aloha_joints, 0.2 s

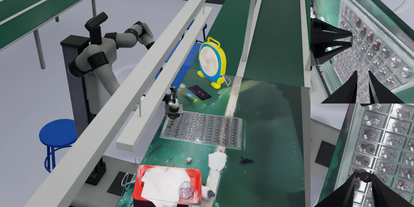R joints -40 9 -70 -85 -13 36 -60, 377 130 60, -16 33 -93, 93 36 -3, 24. L joints -8 87 -42 -117 -54 -21 6, 345 221 93, 43 -62 -65, -36 54 -76, 15. Camera 825 -1459 1285, -27 78 -56, 94 33 0
[-0.132, 1.522, -0.730, -2.039, -0.938, -0.367, 0.106, 0.17, -0.694, 0.152, -1.227, -1.478, -0.222, 0.634, -1.041, 0.27]

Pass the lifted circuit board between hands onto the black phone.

[-0.131, 1.522, -0.729, -2.038, -0.938, -0.367, 0.106, 0.17, -0.655, 0.133, -1.168, -1.410, -0.212, 0.446, -1.082, 0.22]
